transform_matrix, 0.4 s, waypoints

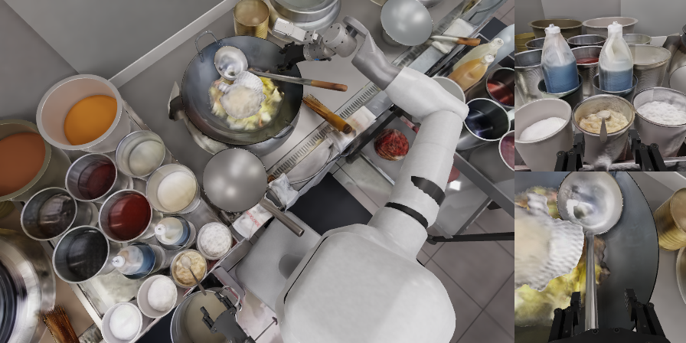R 524 -502 297, 67 6 -74, 34 -91 23, 50. L 200 246 214, 98 -13 -12, -13 -99 0, 49. Camera 195 34 1079, 17 -21 -96, -78 -63 0
right matrix: 0.657 0.342 0.672 0.524 0.410 -0.910 0.062 -0.502 0.633 0.234 -0.738 0.297; gripper: 0.050
left matrix: 0.120 -0.129 0.984 0.200 -0.014 -0.992 -0.128 0.246 0.993 0.002 -0.120 0.214; gripper: 0.049

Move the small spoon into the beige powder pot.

done
